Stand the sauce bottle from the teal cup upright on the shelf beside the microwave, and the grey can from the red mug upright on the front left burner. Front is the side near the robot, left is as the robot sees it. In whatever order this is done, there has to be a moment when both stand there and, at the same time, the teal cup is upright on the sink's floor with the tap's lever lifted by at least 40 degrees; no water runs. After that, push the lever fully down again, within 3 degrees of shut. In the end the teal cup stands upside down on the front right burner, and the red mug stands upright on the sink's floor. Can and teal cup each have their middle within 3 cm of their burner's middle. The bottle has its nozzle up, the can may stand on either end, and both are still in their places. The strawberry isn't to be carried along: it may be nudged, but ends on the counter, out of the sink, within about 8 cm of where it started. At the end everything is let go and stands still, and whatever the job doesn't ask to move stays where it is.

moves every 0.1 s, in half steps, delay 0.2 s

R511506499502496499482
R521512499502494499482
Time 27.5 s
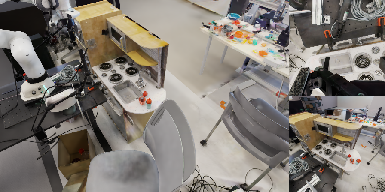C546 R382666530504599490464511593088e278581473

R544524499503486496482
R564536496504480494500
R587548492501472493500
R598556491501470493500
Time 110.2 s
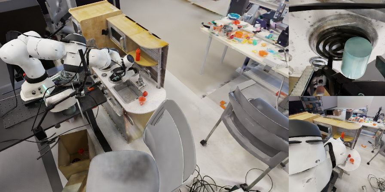C546 R428773574452581534442500418078e399649477

R499500494
R499500494
R499500494
R499500494
R499500494
R499498494
R500498496
R500500496
R498500496
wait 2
R496500500
hold
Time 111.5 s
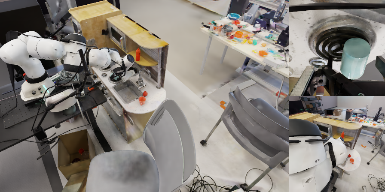C546 R428773574453581533442500418078e399649477

hold
hold
hold
hold
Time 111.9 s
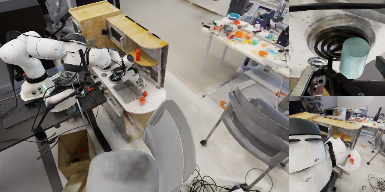C546 R428773574452582533443500418078e399648477

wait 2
R501500502500500500460
R501500502500500500460
R501500502500500500460
R501500502500500500460
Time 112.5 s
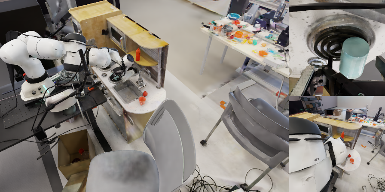C546 R428773574452582533443499418064e399648478

R503500501500500500460
R503500501500500500460
R503500501500500500460
R503500501500500500460
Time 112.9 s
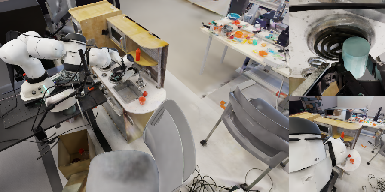C546 R428773574452582533443499418044e399648478

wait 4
R496484497
R493468494
R488454493494516510490
R480444490487530519490
R472448487477552535490
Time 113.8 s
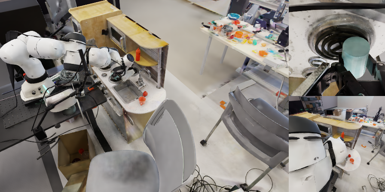C546 R428771574452582533442499419044e399646477

R465458481470566548490
R464474480463574557490
R466486481457578563490
R467494482454578566490
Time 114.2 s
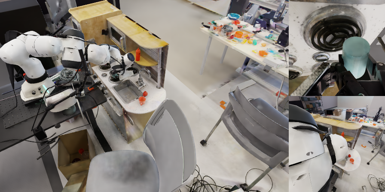C546 R426764573447576538423476440044e399642477

R469496486450578568490
R474498488446576568490
R478498491442574570490
R484498494440572570490
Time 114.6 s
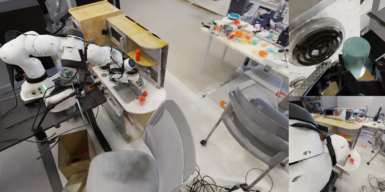C546 R421764571440566545422440483044e399641476

R488498499438570569490
R495498503436570570490
R497500504434568571490
R501502506432568572490
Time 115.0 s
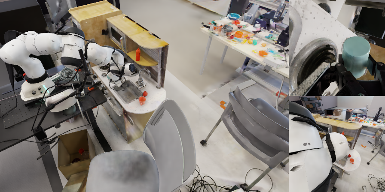C546 R420763571437558551450419530044e399640480

R504502509432568572490
R511504515430568571490
R515506517430570571490
R518506520431570573490
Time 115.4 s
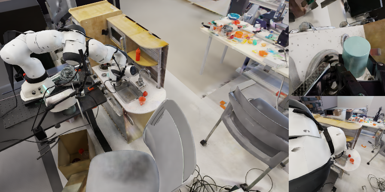C546 R422763572437553556497426567044e400638485

R519508522431570573490
R517512521434566571490
R516518519436564570490
R510524515449552560490
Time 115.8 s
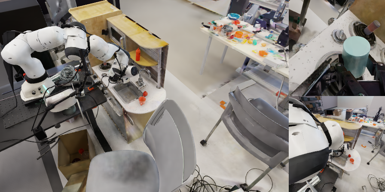C546 R426763576440552561541455579044e400637491

R504530509460542550490
R497538504473528537490
R492548502482518528490
R488550499490510520490
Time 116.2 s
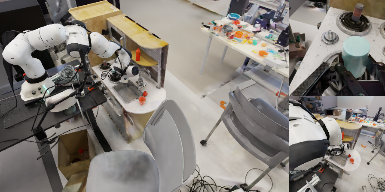C546 R430764579444553564571491570044e400637497

R485552501496506515490
R484546503500504513490
R484540503499502512490
R486534502499502512490
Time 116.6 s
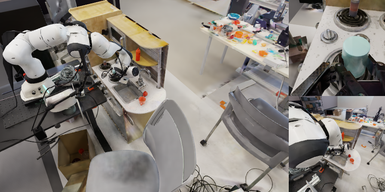C546 R431767578444553564574497568044e400639499

R486530502499502512490
R483528501499502512490
R482528500501502511490
R485528501500500509490
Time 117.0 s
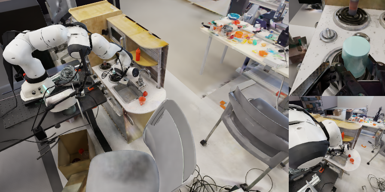C546 R431767579444553564574498567044e401641499

R489524501
R496514500
R499506498
R501506497
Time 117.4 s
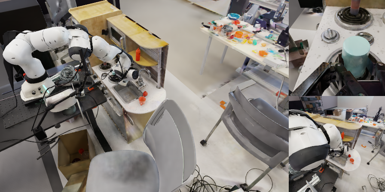C546 R429770579442550565575501567044e401644499

R500506496
R500506496
R500504496
R500504496
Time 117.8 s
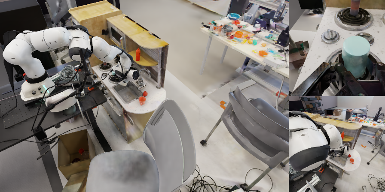C546 R429770579442549564574501567044e401645499

R500504496498500496540
R500504496498500496540
R500504496498500496540
R499504498499500498537
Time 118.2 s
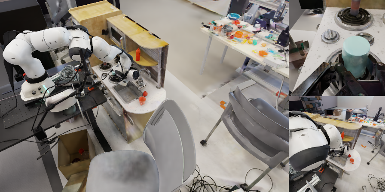C546 R429771579442550564574501567050e401645499

R498498501500500500526
R498494501500500500514
R500492500
R498492501
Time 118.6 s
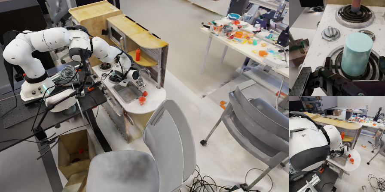C546 R429772579442551564574501567087e401645499

R498492501
R498492501
R498492501
R498492501
R498494501
R499494498
R498490487496500495500
R497486475491500491500
R506482457481500483500
R516476441474498477500
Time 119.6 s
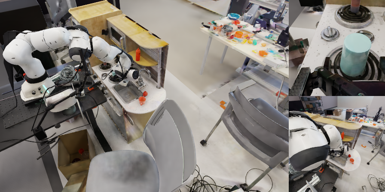C546 R429772579443552563575500567087e401643499

R538476411463496469500
R557480387453494462500
R576490366446492457500
R589498356443492454500
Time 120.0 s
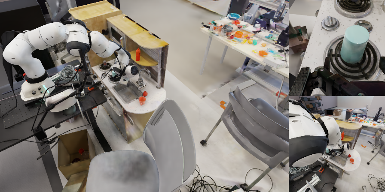C546 R436770569452568555575498567087e399633500

R593504352445492455500
R597510350449494458500
R600508353455498462500
R606506355458502467500
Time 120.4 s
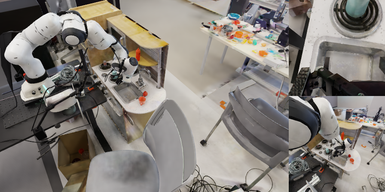C546 R451769548471590533572498569087e396622504

R611498361461506470500
R618490366463510473500
R625484376466512476500
R629480385469514477500
